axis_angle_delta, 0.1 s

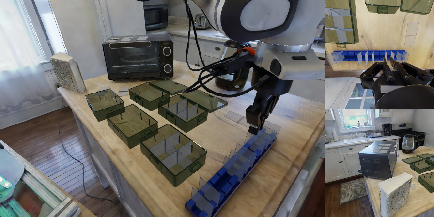R 429 -581 92, 2 -1 -100, 95 -30 2, 22. Camera 9 -560 384, 71 45 -54, 52 -85 -4

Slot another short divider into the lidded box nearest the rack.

position: -0.2 -1.2 0.2; rotation: 0.31 0.95 -0.07 1.3; gripper: 2.2
